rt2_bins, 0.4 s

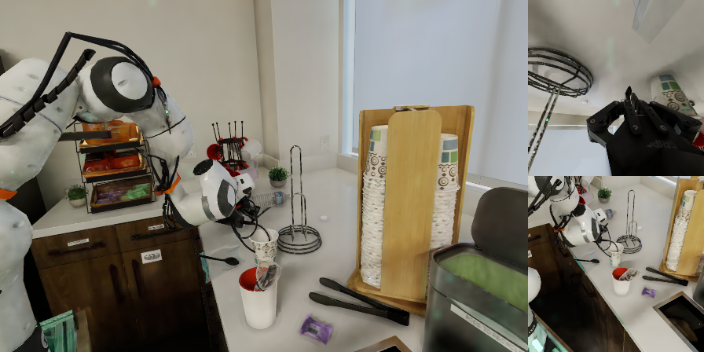R 677 283 75, 62 26 -74, -37 93 1, 11. Camera 161 -549 503, 55 79 -27, 81 -58 -7

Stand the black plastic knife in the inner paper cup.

0 128 128 129 128 129 128 254
